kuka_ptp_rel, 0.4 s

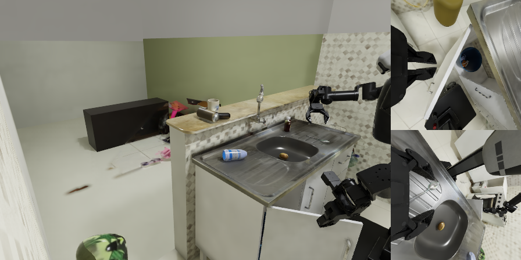R joints -67 -35 70 -65 -27 -15 97, 422 -96 804, -50 55 -67, 74 67 0, 92. L joints 79 51 43 -70 30 -15 -52, 44 672 640, 35 -21 -91, -51 -86 0, 8. Camera -187 1546 1346, 72 -60 -36, -64 -77 0

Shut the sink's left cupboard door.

R: GRIP(92.2)
L: PTP_REL {A1 -4.06, A2 0.90, A3 -4.34, A4 2.47, A5 -0.82, A6 -0.65, A7 1.27}
L: GRIP(6.6)
